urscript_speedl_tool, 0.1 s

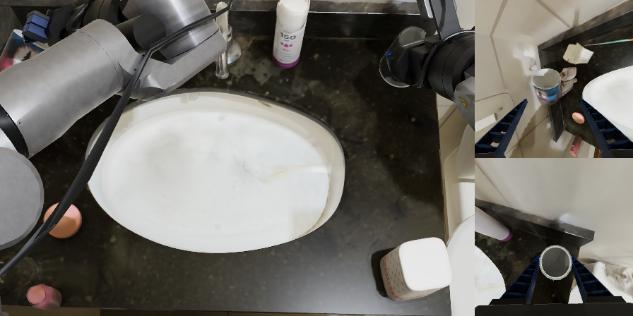R 262 905 464, -19 79 58, 95 0 32, 55. L -226 787 395, -59 77 25, 77 63 -13, 100. Camera 984, 0 95 31, 100 0 0

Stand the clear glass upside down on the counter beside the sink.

speedl(in_tool([0.000, 0.000, 0.000, -0.02, -0.02, -0.04]), a=5) # right
rq_move(171) # right
speedl(in_tool([-0.003, -0.016, 0.030, 0.04, -0.03, 0.02]), a=5) # left
rq_move(0) # left
